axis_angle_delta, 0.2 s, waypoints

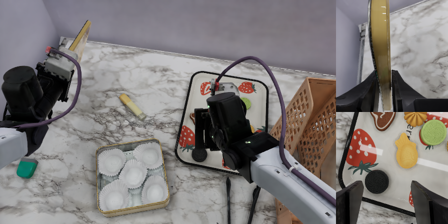R 404 -58 109, 67 21 -71, 27 -96 -3, 62. L 474 365 183, 98 4 -20, -4 -92 -40, 12. Camera 49 -7 752, 53 10 -84, 19 -98 0

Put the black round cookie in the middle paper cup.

right position: -0.6 0.6 -2.2; rotation: -0.01 0.10 -1.00 3.8; gripper: 6.1
left position: -0.4 -0.6 0.6; rotation: -1.00 -0.02 0.07 13.7; gripper: 0.0
